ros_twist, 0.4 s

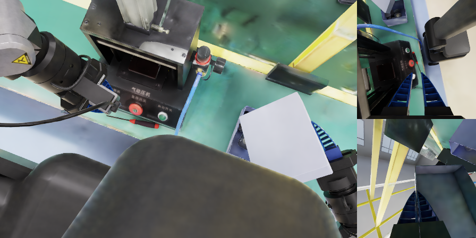R 320 -259 196, 68 72 15, -59 66 -46, 2. L 200 212 220, -7 -41 -91, -99 17 0, 23. Camera 121 7 916, 14 5 -99, 35 -94 0

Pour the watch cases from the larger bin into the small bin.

right_twist: {linear: {x: 0.000, y: 0.000, z: 0.001}, angular: {x: -0.01, y: 0.00, z: 0.00}}
right_gripper: {position: 0.000}
left_twist: {linear: {x: 0.000, y: 0.000, z: 0.000}, angular: {x: 0.00, y: 0.00, z: 0.00}}
left_gripper: {position: 0.024}
